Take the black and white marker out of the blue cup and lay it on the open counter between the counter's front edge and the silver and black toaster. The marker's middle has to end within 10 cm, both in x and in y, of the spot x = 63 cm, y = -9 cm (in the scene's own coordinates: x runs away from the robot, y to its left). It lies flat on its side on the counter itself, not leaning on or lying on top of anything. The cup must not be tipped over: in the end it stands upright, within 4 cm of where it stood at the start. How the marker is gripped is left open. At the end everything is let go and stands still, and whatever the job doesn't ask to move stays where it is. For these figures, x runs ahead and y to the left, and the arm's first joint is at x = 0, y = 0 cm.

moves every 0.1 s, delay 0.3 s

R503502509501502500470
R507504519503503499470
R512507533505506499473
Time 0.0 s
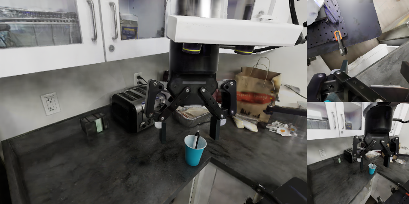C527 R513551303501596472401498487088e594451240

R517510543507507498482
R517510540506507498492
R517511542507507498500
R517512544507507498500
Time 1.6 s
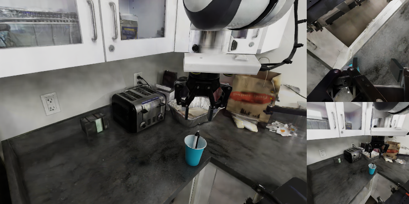C527 R530565347501600497401501514058e580446254

R515522549507509497500
R515524548507509498500
R514525548507509498500
R513527547507509498500
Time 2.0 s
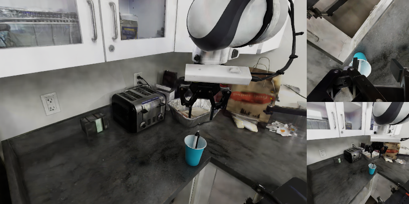C527 R536571359503600504403502522058e576445263

R512529545507509498500
R511532544507509498500
R510533543507509498500
R508536541507509499500
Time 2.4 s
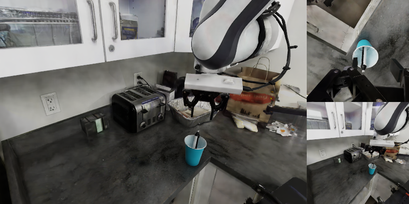C527 R541578370505599511405502530058e574445274

R507539539507509499500
R507540537507509499500
R504531528505507500500
R503529524504505501500
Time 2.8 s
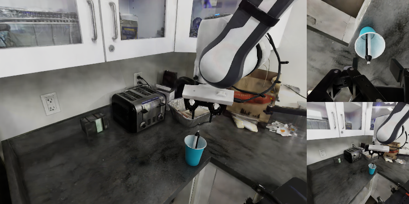C527 R545587380509598517407502537058e573447288

R501526520503503501500
R501524518503502500500
R500523516
R499517514
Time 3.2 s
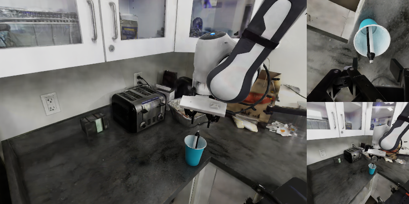C527 R547597387511597521410501543058e573451301

R498515512
R499512510
R499511509
R499511508
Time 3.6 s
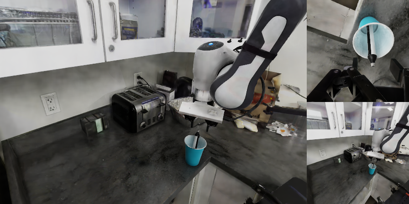C527 R548603389511597522410501544058e573454309

R499511508
R499511508
R499509508
R499506507
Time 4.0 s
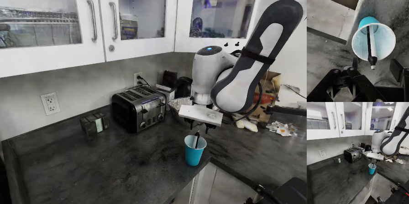C527 R548606390511597522410501544058e572456311

R498503507
R498501507
R499500507
R499500506
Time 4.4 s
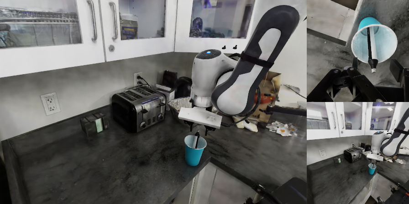C527 R548608390511597522410501544058e572457313

R500501505
R499501503
hold
hold
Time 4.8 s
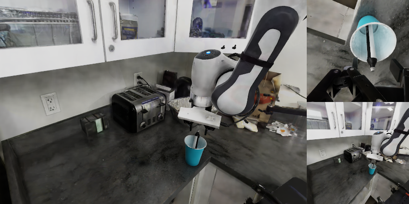C527 R548608391511597523410500544058e571458314

hold
hold
hold
R500505499500501500488
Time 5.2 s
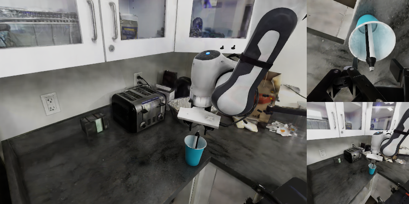C527 R547609392511597523410500545058e571458315

R498511499500501500488
R498519499500501500491
R497525500
R497529501
R498530502
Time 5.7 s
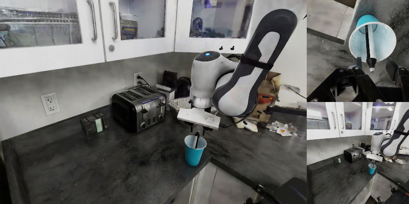C527 R547610391512597523411500545046e570459316

R499530505499500500488
R501529508500500500488
R502527511500500501491
R503527512
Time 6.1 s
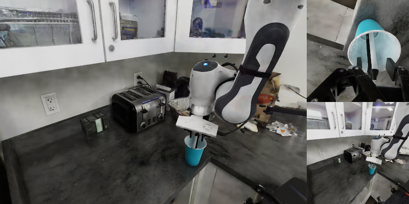C527 R547619391512597523411500545043e567464321

R501519510
R500512507
R498505505
R497501503
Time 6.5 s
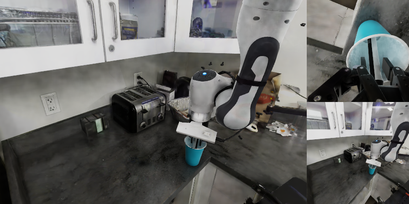C527 R548625393511597523411500545034e565469326

R498499502500500500466
R498499501500500500466
R499499501500500500469
R499500500500500500479
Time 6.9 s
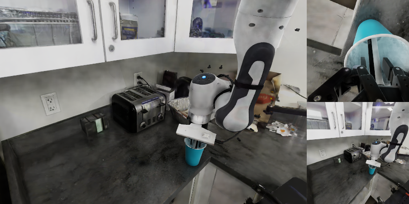C527 R548628394511597523411500545033e565471328

R499500500500500500481
R499500500500500500481
R500500500500500500481
hold
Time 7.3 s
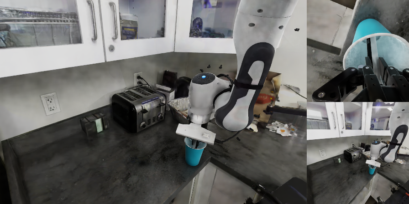C527 R548627394511597523411500545019e565471328

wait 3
R501495497
R502490494
R502479492
R503468490
R504453488
R507441486
R510431485
R512425483498499497490
R513427481498499496490
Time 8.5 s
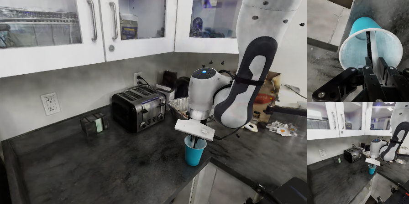C527 R546620395509597524411497546019e567466323

R514431479498498496490
R514453478498498496490
R514472479497498497490
R513489481497499497490
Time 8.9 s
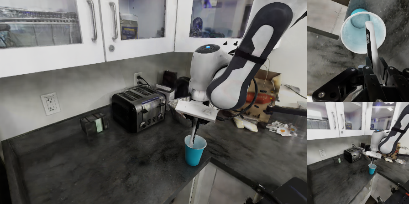C527 R546602396509596525412496547019e572457312

R511497484497499498490
R510499486497499498490
R509498488497499498490
R507496491498499498490
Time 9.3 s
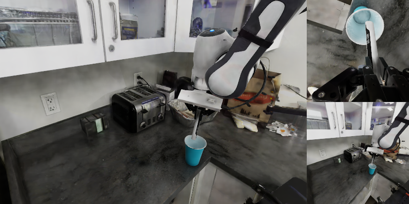C527 R547593394510596525411497546019e573451303

R505495494
R502496496
R501497498
hold
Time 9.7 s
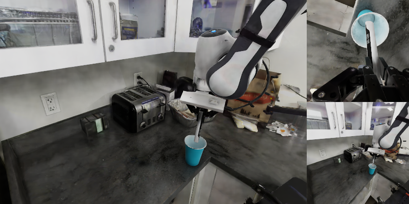C527 R549594392511597523411499546019e573451302

hold
R500502501
R500502501
R499502501
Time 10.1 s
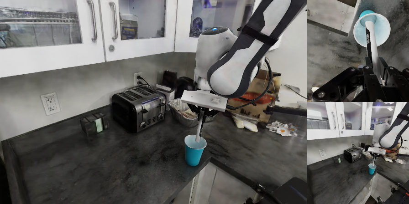C527 R549592390511597523411500545019e574450300

R499502502
R499502502
R499502502
R499502502
R499502502
R499502502
R499502502
R499501502
R499501502
R499500503
R499500503
R499500502
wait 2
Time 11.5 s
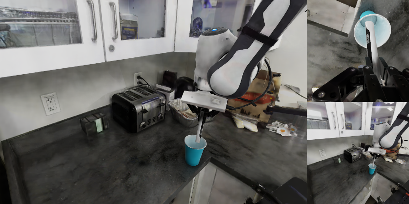C527 R549593390512597523411500545019e574450300

hold
R496499506498502502490
R492499511496503505490
R486501519492506508490
R482504524489507510490
R479511529485509512490
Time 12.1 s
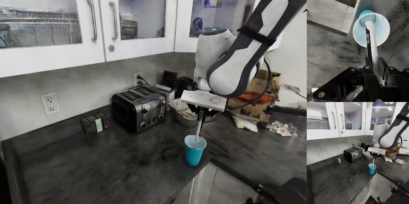C527 R549593392510597522412499547019e574451301

R476517532483509514490
R475525533482510516490
R474530534482511517490
R474535532482511518490
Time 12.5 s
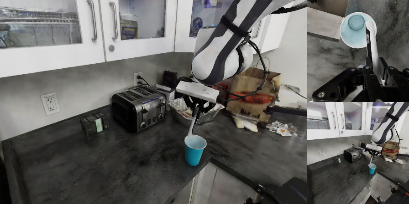C527 R543593399500599511417494556019e574455309

R474537531482511518490
R475539528481511519490
R475539527481511519490
R476540525482512519490
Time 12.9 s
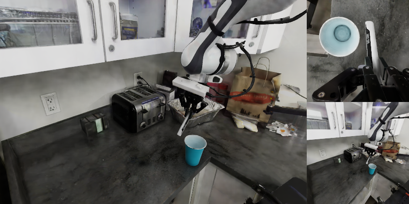C527 R538600407486599498425491566019e577463321

R477541524482512520490
R478542521482512520490
R478542520482512520490
R480542519482512521490
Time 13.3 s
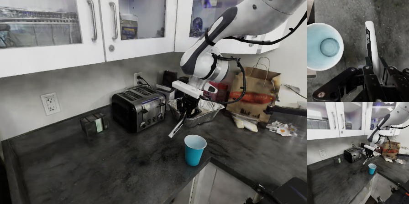C527 R533612414469594484436492576019e581477335

R480542518483512521490
R483541516484511519490
R485537514487510517490
R486525512491507513490
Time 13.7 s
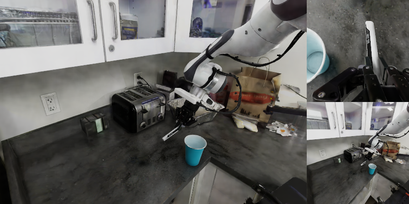C527 R529627419449582473449497586019e587498345

R487519509494504510490
R489513507497502507490
R490510505498500505490
R491509504498500504490
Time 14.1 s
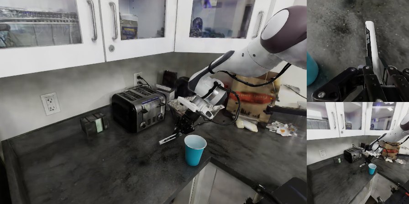C527 R528638421438573470457500590019e590513350

R492506502499499503490
R492505501
R492505500
R493505499
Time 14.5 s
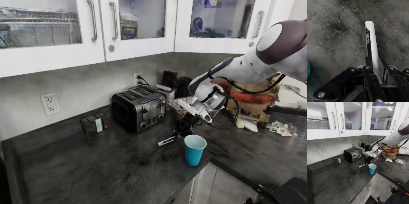C527 R527643422436571470458500591019e590520351

R494504499
R495504499
R495504499
R496503498
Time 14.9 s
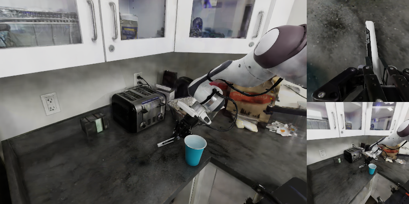C527 R527645423435570471458499591019e589522351

R496502498
R496502498
R496502498
R496501498
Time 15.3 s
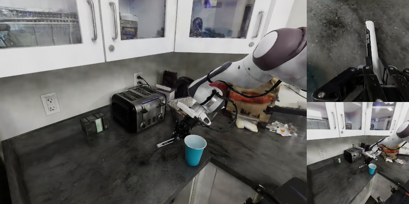C527 R527646423435570470458499591019e589524351

R496501498
R497501499
hold
hold
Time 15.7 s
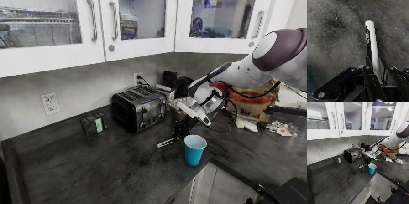C527 R526646423435570470458499591019e588524351

hold
hold
R501499500500501500527
R501499500500501500527
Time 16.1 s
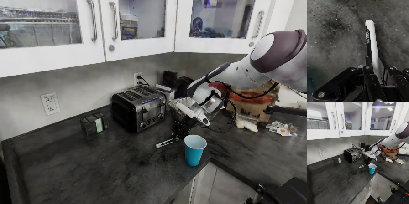C527 R525647423435569469457500590019e588525351

R501499499500500500527
R500499499500500500518
R500499499500500500510
R500499499
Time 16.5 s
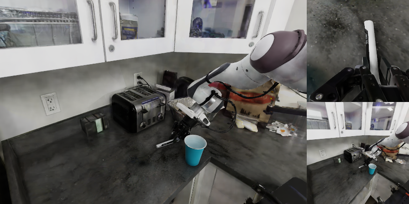C527 R526647423435569469457500590036e588525351

R500499500
R500499499
R500499499
R500499499
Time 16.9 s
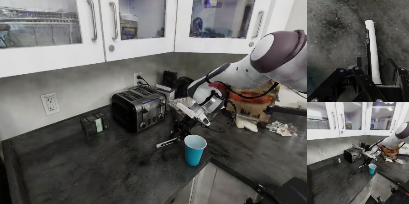C527 R526647423435569469457500590046e588525351

R500499499
R500499499
R500499499
R501492500
R502485501
R505470502
R508457502
R511445500
R512438498
R511444495
R509453493497501499500
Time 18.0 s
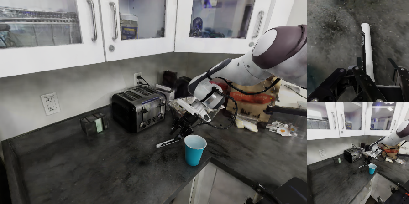C527 R527641425435570470457498590046e588521351

R506471491496501499500
R502485490496501499500
R500494491496502499500
R500497492497502499500
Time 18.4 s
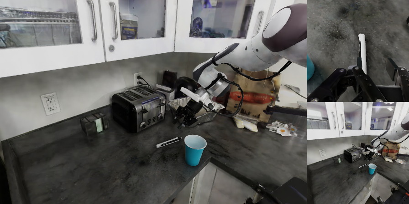C527 R530625427435570471456497590046e590510349

R500497494497502499500
R501496496497502499500
R501495497
R500496498
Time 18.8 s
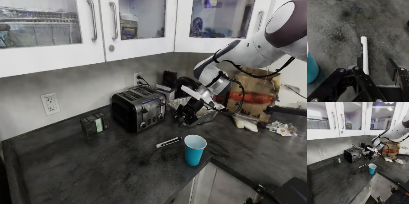C527 R530624426435569469456498590046e591508349

R500496498
R499498499
hold
hold
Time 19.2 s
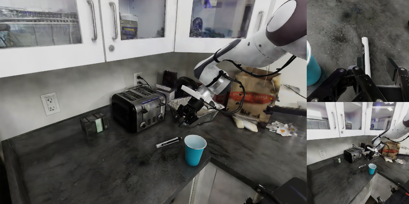C527 R530623425435569469458500591046e591507348

hold
hold
hold
hold
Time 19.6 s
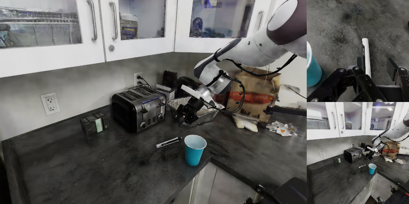C527 R530622425435569469458501591046e591507348

hold
hold
hold
hold
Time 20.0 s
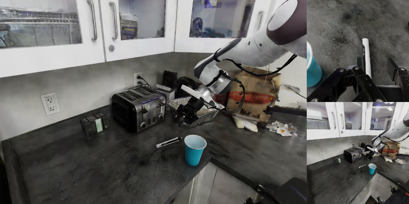C527 R530622425435569469458501591046e591507348

hold
hold
hold
hold
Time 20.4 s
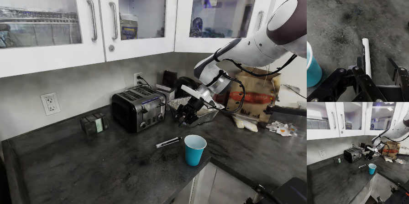C527 R530622425435569469458501591046e591507348

hold
hold
hold
hold
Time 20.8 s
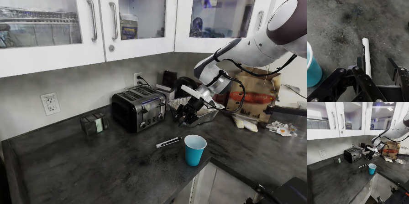C527 R530622425435569469458501591046e591507348

done
